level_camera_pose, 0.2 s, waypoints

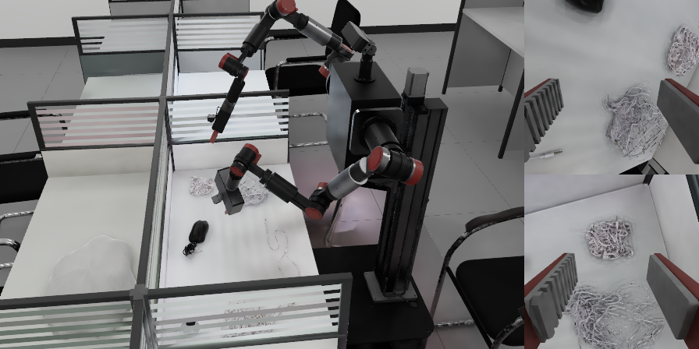R -184 1029 1764, -40 91 5, 16 1 99, 46. L -136 1162 1516, -21 84 51, -39 -55 74, 62. Camera 1275, 0 56 83, 100 0 0
R454757691460591505516501599046 L466791629479584551461445574062

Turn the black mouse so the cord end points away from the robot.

L462791624478585547443449565064
